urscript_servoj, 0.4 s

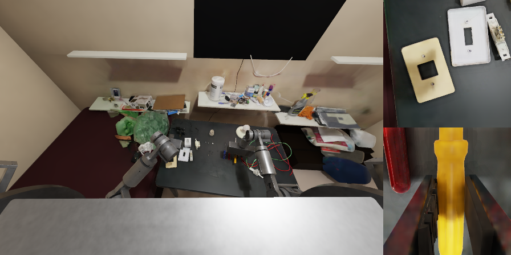R joints 112 -89 -73 -76 -13 97 13, 479 -331 48, 0 -1 -100, -24 -97 1, 15. L joints 67 109 -55 -86 22 102 -34, 483 119 229, 40 -9 -91, -22 -97 0, 96. Torso joints 171. Base. Camera 62 1 953, 62 0 -79, 0 -100 0
servoj([1.9553, -1.5583, -1.2764, -1.3268, -0.2339, 1.6992, 0.2327]) # right
rq_move(215) # right
servoj([1.1649, 1.9020, -0.9638, -1.5033, 0.3821, 1.7858, -0.6012]) # left
rq_move(0) # left
set_torso([0.171])
set_base([0.000, 0.000, 0.0000])

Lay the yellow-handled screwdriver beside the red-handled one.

servoj([1.9481, -1.5507, -1.2672, -1.2386, -0.2281, 1.6125, 0.2450]) # right
rq_move(255) # right
